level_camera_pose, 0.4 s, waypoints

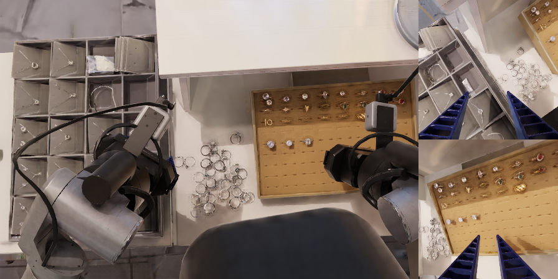R 221 1007 203, -22 87 44, 96 28 -7, 28. L -92 966 205, 23 84 50, 86 7 -51, 61. Camera 1113, 0 97 22, 100 0 0
R555752301478587544596528493028 L477742301523584550586507449061

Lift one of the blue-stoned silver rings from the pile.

R553749299469594516586535462028 L499761294527594522564500423060
